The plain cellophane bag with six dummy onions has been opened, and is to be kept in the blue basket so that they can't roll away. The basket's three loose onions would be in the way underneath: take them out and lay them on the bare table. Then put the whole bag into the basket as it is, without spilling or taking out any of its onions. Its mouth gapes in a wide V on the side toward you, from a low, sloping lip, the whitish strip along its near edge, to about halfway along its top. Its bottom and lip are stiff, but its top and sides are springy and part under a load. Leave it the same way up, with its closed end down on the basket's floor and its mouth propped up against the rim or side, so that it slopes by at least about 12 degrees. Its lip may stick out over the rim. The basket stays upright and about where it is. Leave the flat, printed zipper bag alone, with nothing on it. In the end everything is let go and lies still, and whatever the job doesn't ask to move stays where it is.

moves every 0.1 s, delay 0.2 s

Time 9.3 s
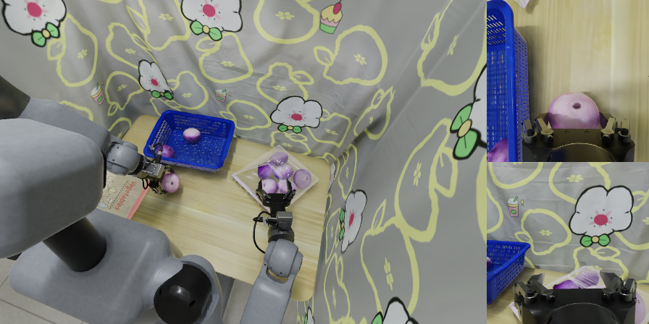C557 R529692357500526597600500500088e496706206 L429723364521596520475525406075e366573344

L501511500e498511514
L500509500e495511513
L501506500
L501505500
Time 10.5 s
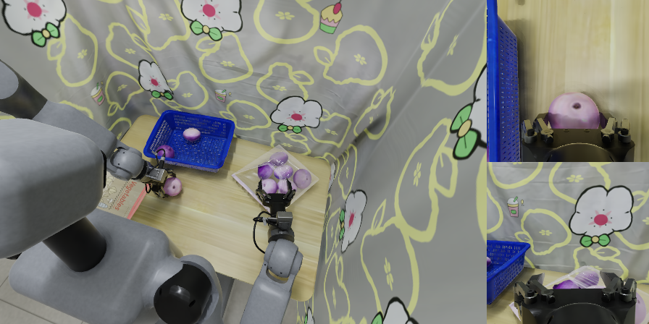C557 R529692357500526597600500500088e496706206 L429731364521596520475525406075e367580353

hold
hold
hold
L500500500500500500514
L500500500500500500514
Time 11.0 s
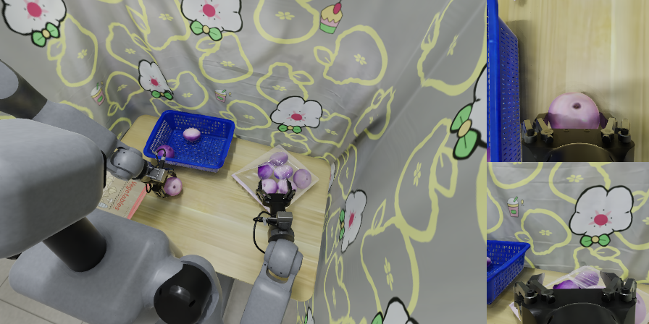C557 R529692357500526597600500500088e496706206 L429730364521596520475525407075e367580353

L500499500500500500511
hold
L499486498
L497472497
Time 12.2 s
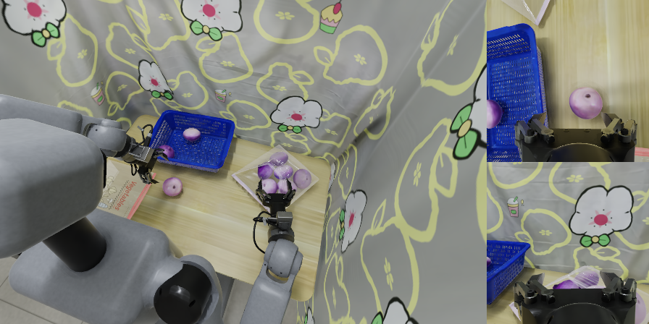C557 R529692357500526597600500500088e496706206 L427700367521596519467525409087e353565323

L504504535501509503500
L505504535501509503500
L506504535501509503500
L506504535501509503500
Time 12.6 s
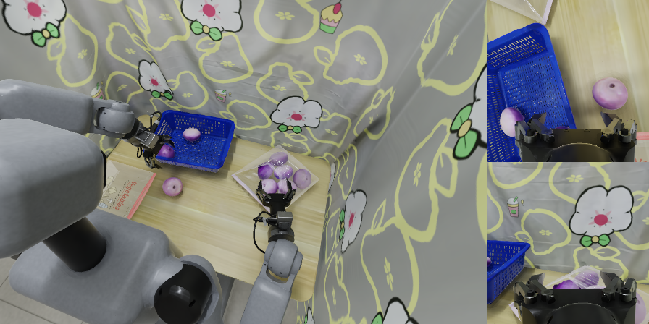C557 R529692357500526597600500500088e496706206 L430699381521596518453526416087e357567330

L506504535501509503500e508513526
L505504535501509503500e505515526
L508504534501510502500
L508504535501510502500
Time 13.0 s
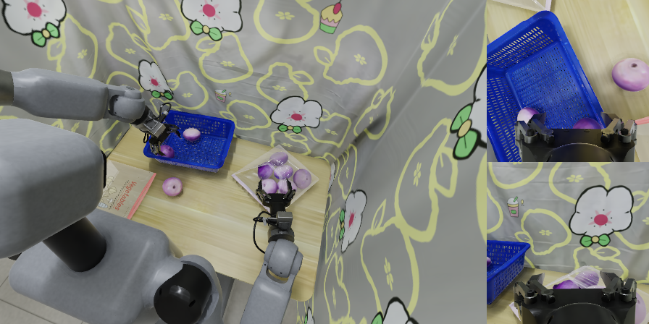C557 R529692357500526597600500500088e496706206 L432701395518597517440525424087e363570338

L507504535501509503500
L505504536502509503500
L503503521501505502500e499513516
L501503518500504502500e496514516
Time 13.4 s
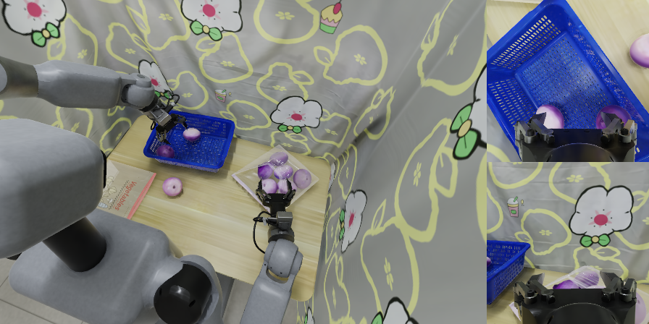C557 R529692357500526597600500500088e496706206 L435702409518597516428524435087e367575347

L506502519500507501500
L505502521501506501500
L503502512501503501500
L502501509500503501500
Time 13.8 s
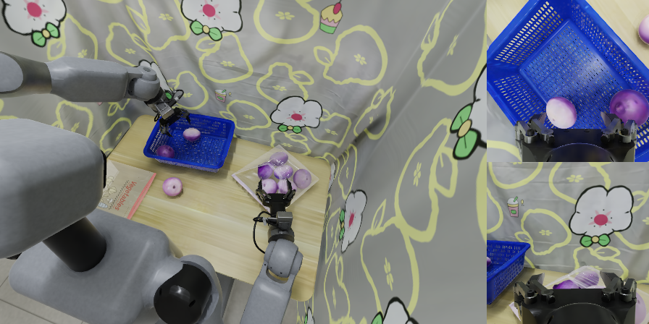C557 R529692357500526597600500500088e496706206 L436703418516597516422523441087e368580353

L502501510500504501500e496510510
L502501511e494511511
L503502507500502500500
L502501506
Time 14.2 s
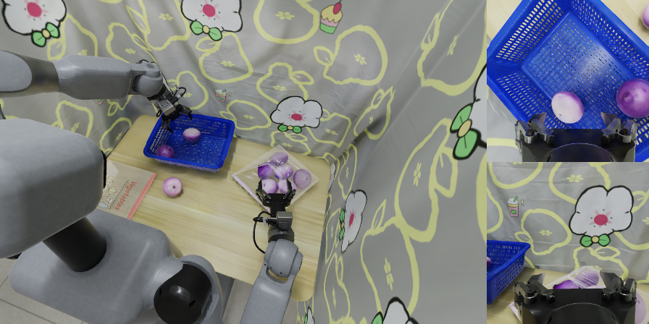C557 R529692357500526597600500500088e496706206 L437704422516597516419522445087e369583356

L501501505500502501500
L502501505
L502501505500502501500e496508507
L501501505e494509507
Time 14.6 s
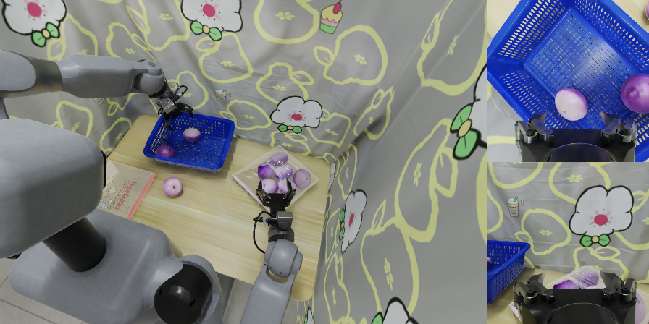C557 R529692357500526597600500500088e496706206 L438704425516597516418522447087e369585358

L502501502
hold
hold
hold
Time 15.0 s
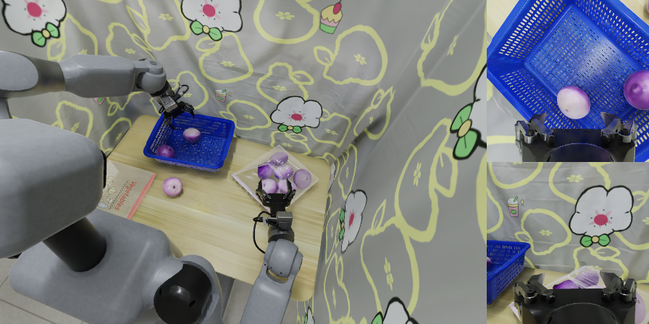C557 R529692357500526597600500500088e496706206 L438704426515598516417521449087e368588360

hold
L500512501
L501523502
L501529502
L501529504
L502529505
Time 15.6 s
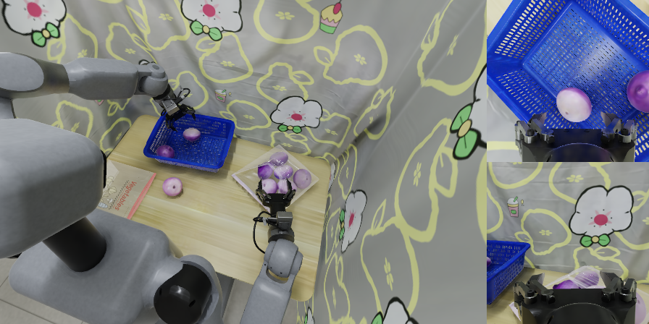C557 R529692357500526597600500500088e496706206 L439710427516597516417522449087e369590362

L503529504
L503528504e503520513
L503528505e502522514
L504521502
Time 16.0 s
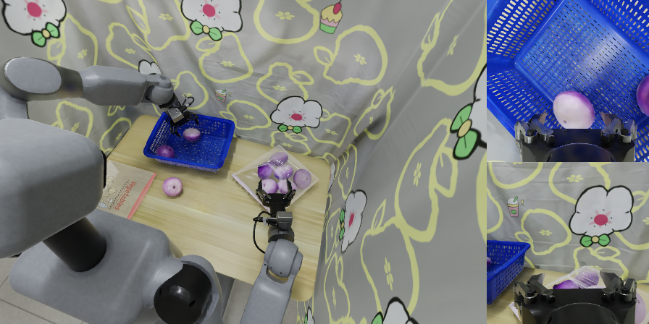C557 R529692357500526597600500500088e496706206 L440721429515598516417521449087e373596366

L503513502
L502505502500501500460
L501501501500501500460
L501500500500501500468
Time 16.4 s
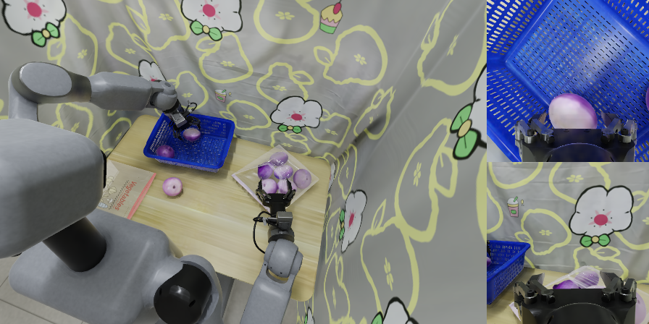C557 R529692357500526597600500500088e496706206 L441729430515598516417521449082e373602370

L501500499500500500474
L501500499500500500475
L500500500500500500475
L500489499
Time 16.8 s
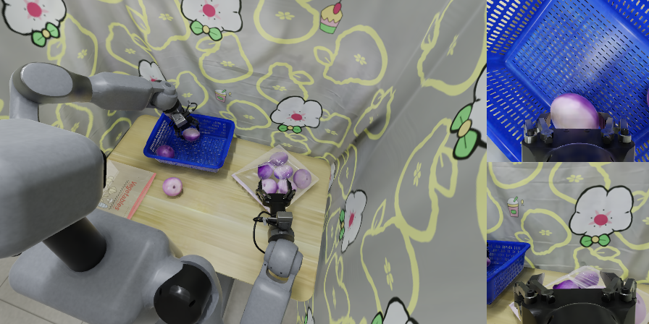C557 R529692357500526597600500500088e496706206 L441729430515598516417521449070e373602370

L499478498
L499464499e485484490
L498457498e484482488
L499453498
L499453498
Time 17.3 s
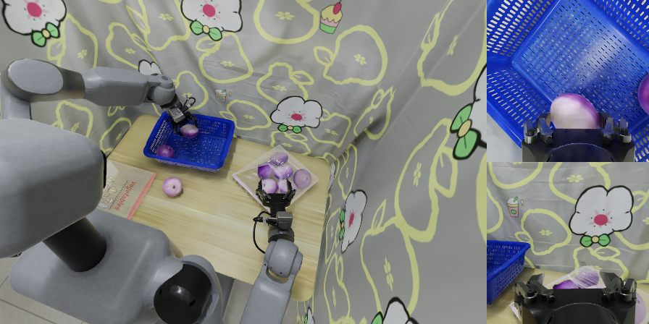C557 R529692357500526597600500500088e496706206 L440719429514598515417520449070e371598367

L499454498
L499454499
L500471501
L500489502
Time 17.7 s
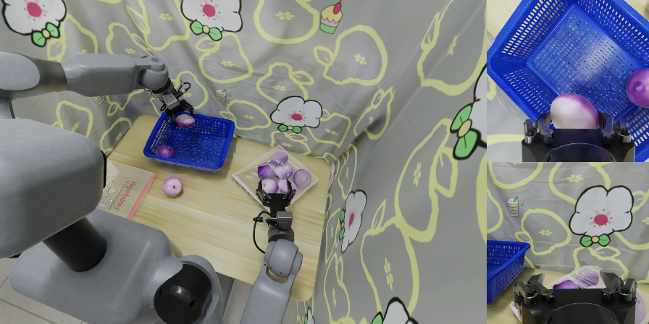C557 R529692357500526597600500500088e496706206 L439701428514598515416520449070e367590362

hold
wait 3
L502500491
L504500483
L507500473500501500490
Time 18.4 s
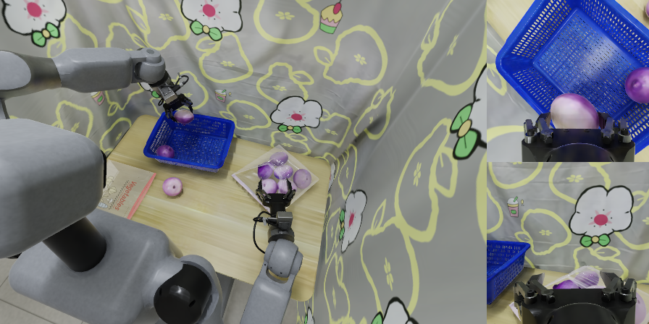C557 R529692357500526597600500500088e496706206 L440696428515598516417521449070e365588360

L510499467
L511499464500502499490
L511499464
L510499464
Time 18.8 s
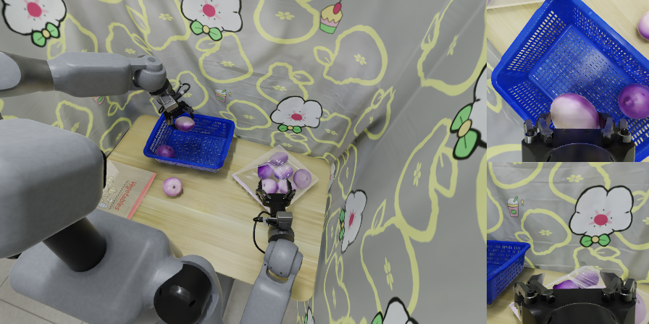C557 R529692357500526597600500500088e496706206 L442696419515598515417521449070e364585357

L511499464500502500490
L511499463
L511500464
L511500464501502500490
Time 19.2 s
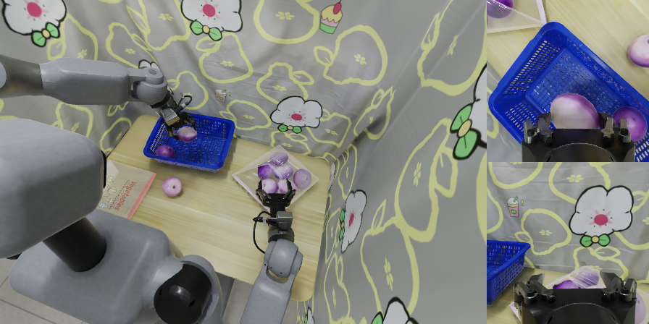C557 R529692357500526597600500500088e496706206 L446696403516598515416521450070e363581352

L510500464
L510499463
L510499464500502501490
L510499464
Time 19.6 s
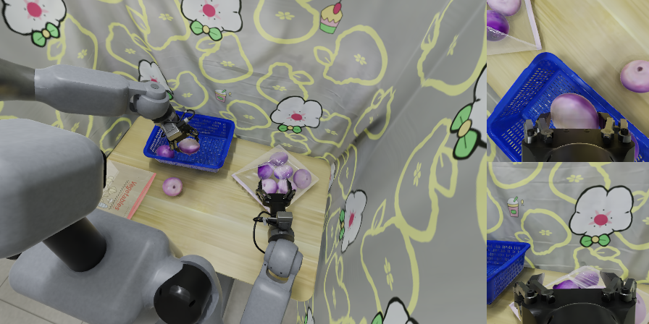C557 R529692357500526597600500500088e496706206 L450696390516597515415522451070e364578349

L511499465501502500490
L510501465e503499499
L510503465500502500490e504500501
L510511466
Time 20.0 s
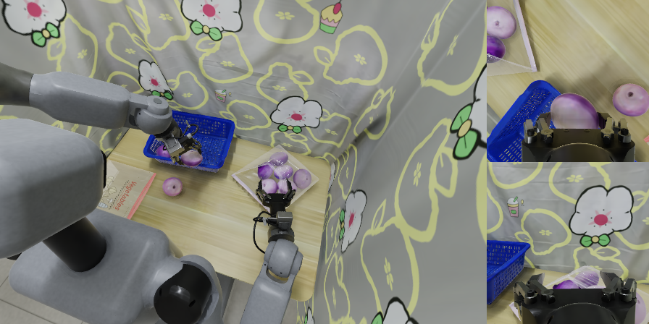C557 R529692357500526597600500500088e496706206 L454696374516598516414521453070e367575346

L508519471500502500490
L504528479
L502534487
L500537493
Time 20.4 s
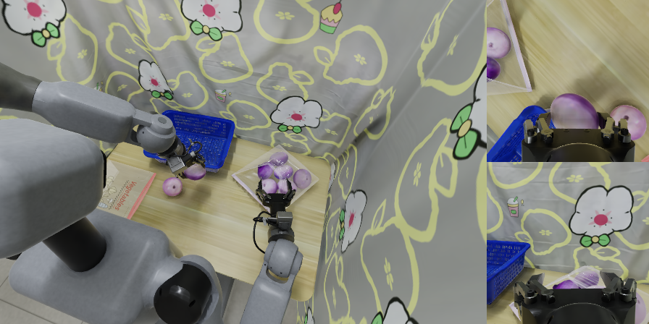C557 R529692357500526597600500500088e496706206 L458701362517597515414522454070e371576348

L498538497499501501490
L497523499
L497520499
L500522501
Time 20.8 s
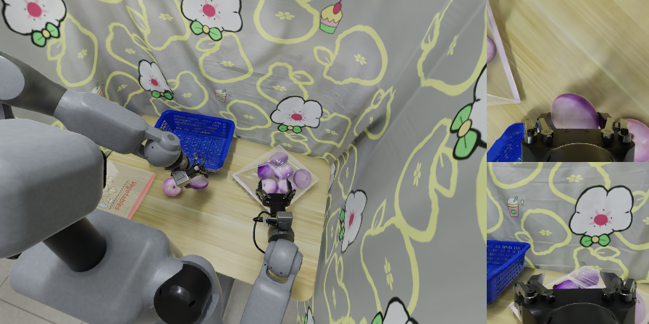C557 R529692357500526597600500500088e496706206 L458714360517598514413522455070e378581354

L498525499
L498514499
L499511500
L500511501
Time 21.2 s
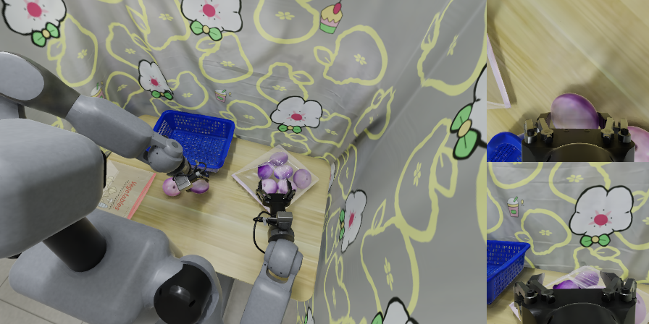C557 R529692357500526597600500500088e496706206 L458722359517598514413521455070e381585357

L499513501
L500510502
L500508502
L500507501
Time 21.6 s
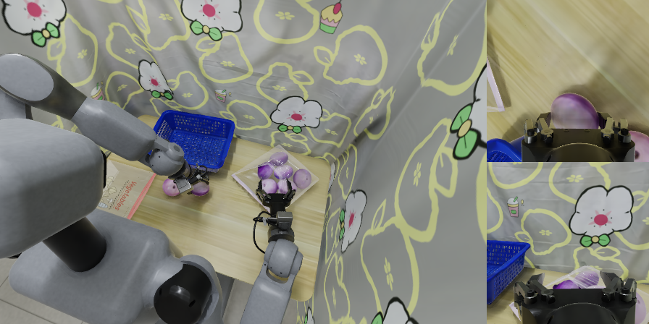C557 R529692357500526597600500500088e496706206 L458726359517598514413521456070e383587359

L500507501
L500506502e500508507
L500506502e499508507
L501503500
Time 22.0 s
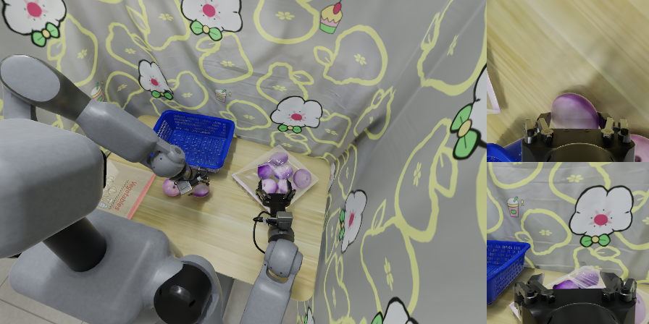C557 R529692357500526597600500500088e496706206 L458729359516598514413521456070e384589360

hold
L502500501
L501500501
hold
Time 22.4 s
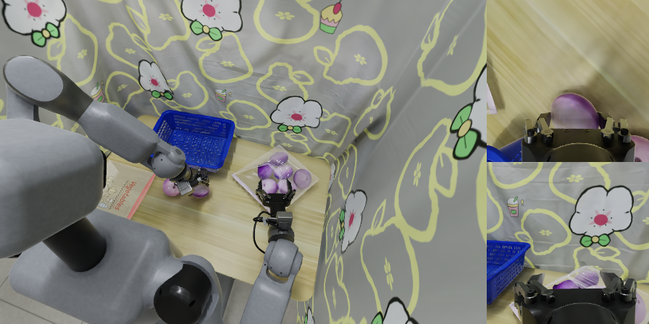C557 R529692357500526597600500500088e496706206 L458730359516598514413521455070e384591362

hold
L501499501501500500519
L501499501500500500519
L500500499500500500516
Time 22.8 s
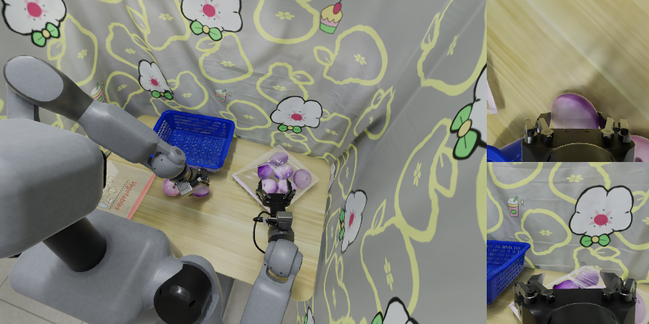C557 R529692357500526597600500500088e496706206 L458730359516598514413521455069e384591362

L500500500
L498485499
L497471497
L498455498
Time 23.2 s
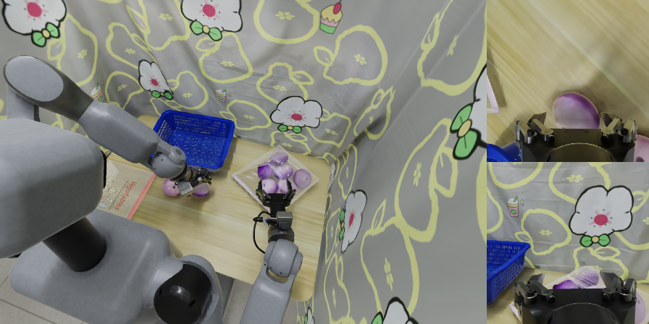C557 R529692357500526597600500500088e496706206 L458729360516598515413521455087e383590361

L497446497
L495443503
L492446507
L486464517498499503500e480484478
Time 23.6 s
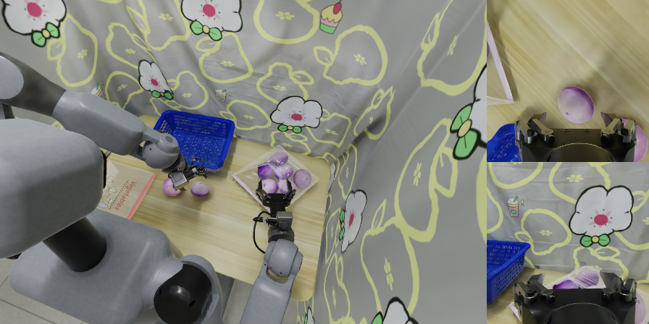C557 R529692357500526597600500500088e496706206 L456712359516598514413520455087e374581353

L484480526496499507500e494493490
L480494534496497508500
L482500533496497507500
L480504532496497507500
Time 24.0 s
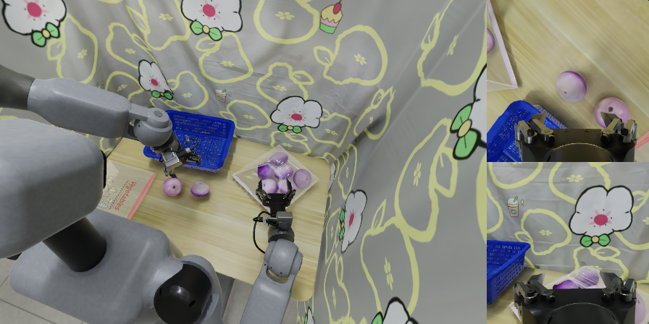C557 R529692357500526597600500500088e496706206 L449699365509599510412513455087e367575347

L480505532496497506500
L480505531496498506500e501513515
L479505531496498507500e502514516
L481505530495497507500
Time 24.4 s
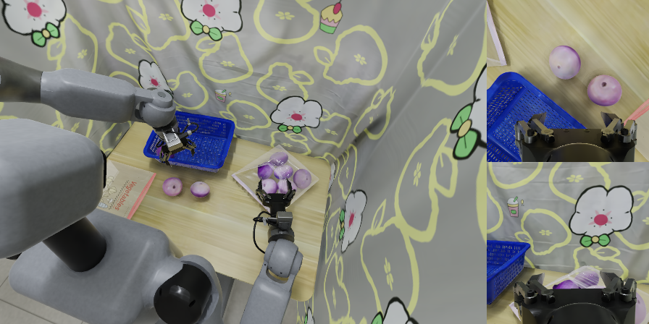C557 R529692357500526597600500500088e496706206 L441700377499600504412501452087e368578350

L480505531495497507500
L480505532496498507500
L480505532496497507500
L489503520498498504500
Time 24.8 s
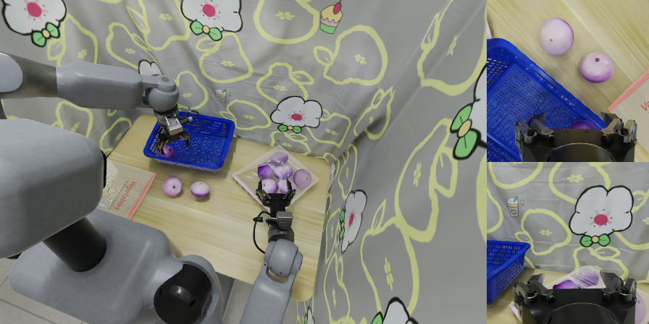C557 R529692357500526597600500500088e496706206 L433701389489599497414488450087e370583356

L490503518498499503500
L487503517497499504500
L486504520498498504500
L492502512499499503500
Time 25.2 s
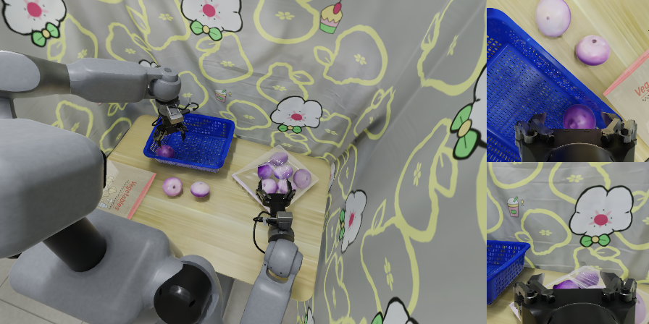C557 R529692357500526597600500500088e496706206 L428703397482598492416481450087e373587359

L494502509499499502500
L493502509498500503500
L492502510499499503500
L495502509
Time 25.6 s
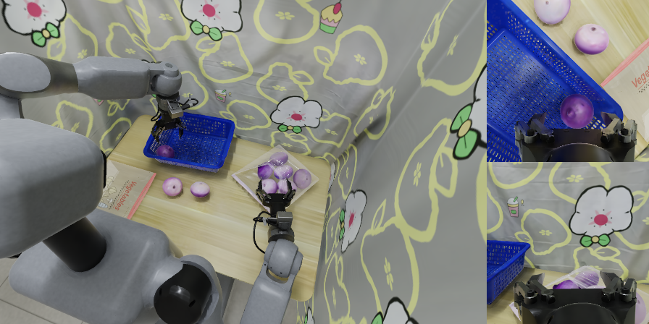C557 R529692357500526597600500500088e496706206 L424703402479597490417476449087e375590362

L495501507499500501500
L495502505498500502500e509501500
L495502505e510500499
L495501506
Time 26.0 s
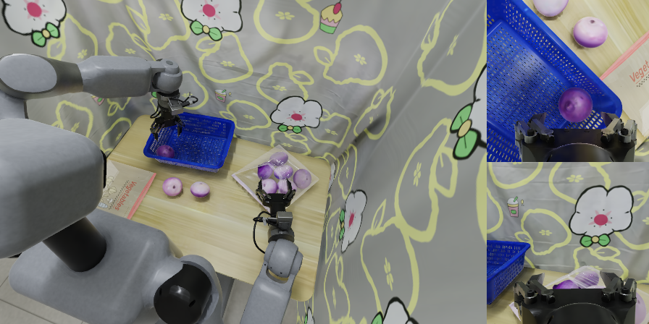C557 R529692357500526597600500500088e496706206 L422704405477597489418474449087e376591363

L496500506500499501500
L497501503
L498501501
hold
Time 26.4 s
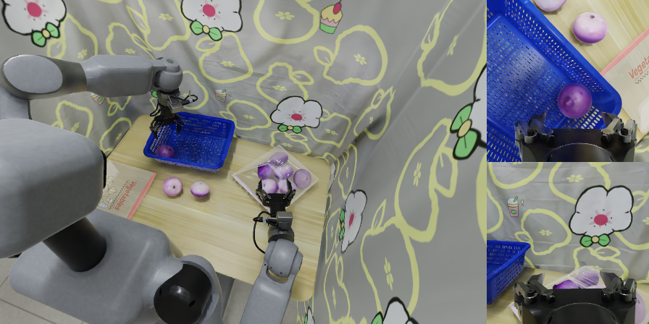C557 R529692357500526597600500500088e496706206 L421704407475596488419472449087e378591363

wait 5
L496511497
L493522495
L490529493
L490529493
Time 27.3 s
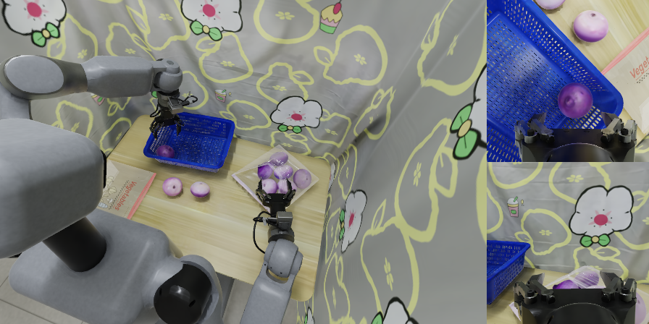C557 R529692357500526597600500500088e496706206 L420707407475596488419473449087e378592363

L490528494
L490528494
L491528495
L491529495
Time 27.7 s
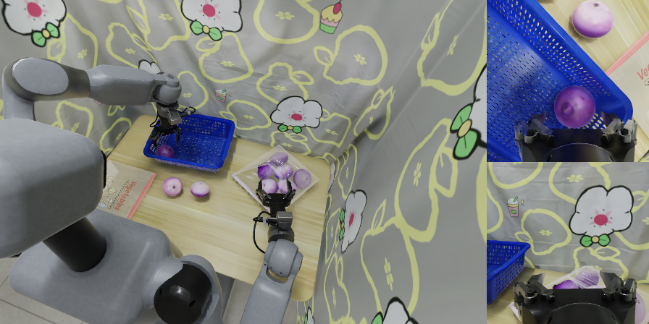C557 R529692357500526597600500500088e496706206 L417718405475596488419472449087e377595366

L493521496
L495513496
L498505499500500500460
L499502500500500501460e496505503
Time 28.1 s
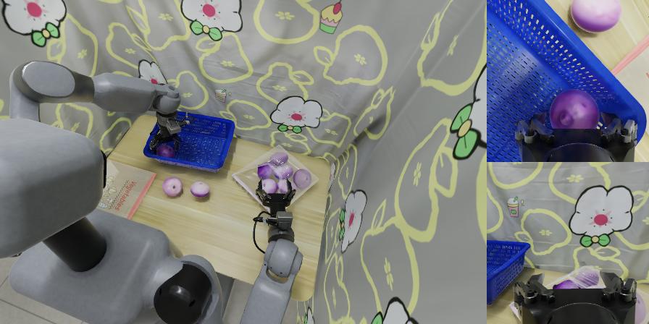C557 R529692357500526597600500500088e496706206 L414727404475596487419472449087e377599368

L499501501500500500468e496504503
L501501500500500499469
L501500500500500500470
L501500500500500500470
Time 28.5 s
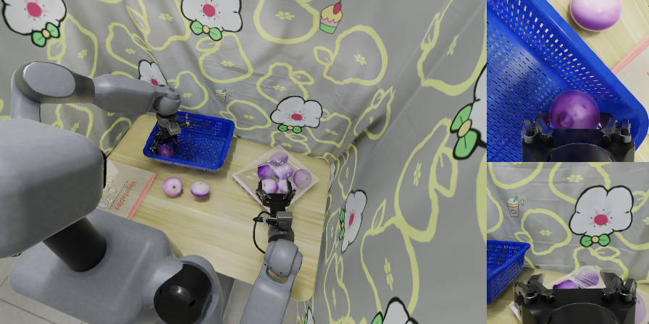C557 R529692357500526597600500500088e496706206 L413729403474596487419471449075e377600369

L502489501
L503478501
L505464503
L506457504
L507454505
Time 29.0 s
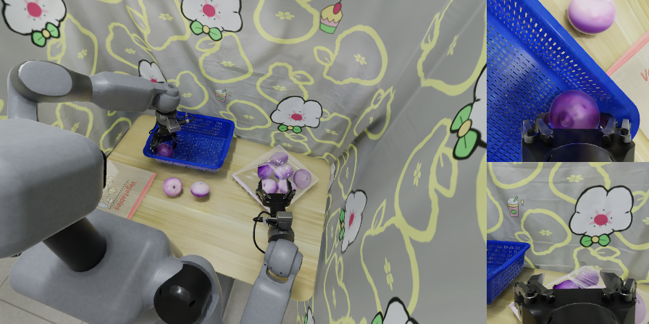C557 R529692357500526597600500500088e496706206 L414725403474596487419471449075e376598368

L506454505
L506454505
L507454505e504479483
L505473504e506486488
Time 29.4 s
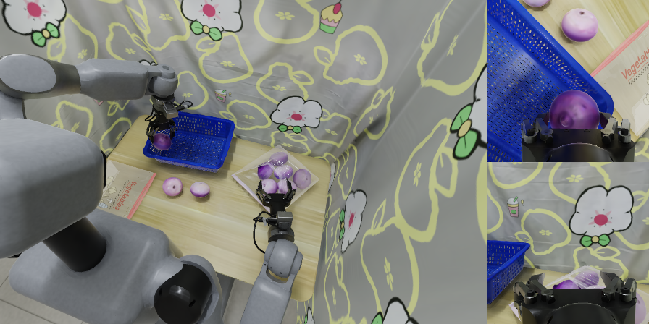C557 R529692357500526597600500500088e496706206 L415705404474595486419470449075e374591363

L500490504
L498500500
hold
hold
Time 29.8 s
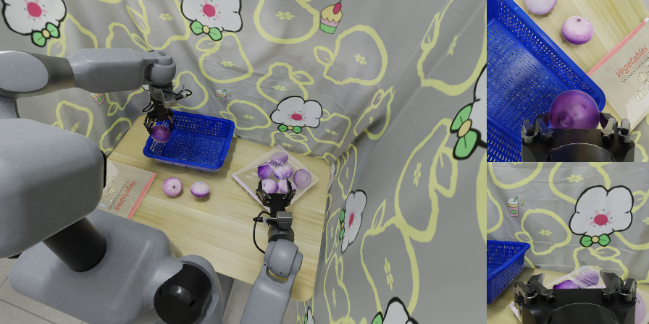C557 R529692357500526597600500500088e496706206 L417696405475596487419472449075e375586359

L500500491
L502500483
L504500474
L505499468
L505499464500502500490e499483483
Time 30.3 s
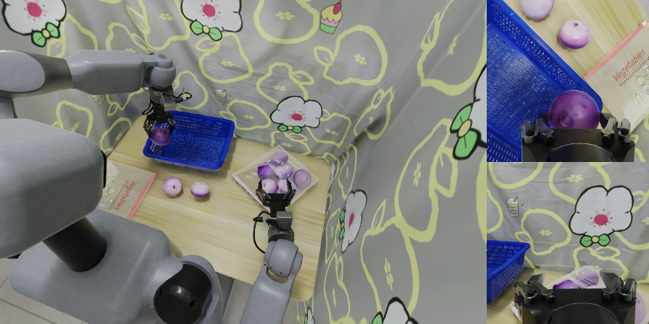C557 R529692357500526597600500500088e496706206 L417696401474596487419471449075e375584357

L505499464e500484483
L503499465
L504500465
L505500465500502500490
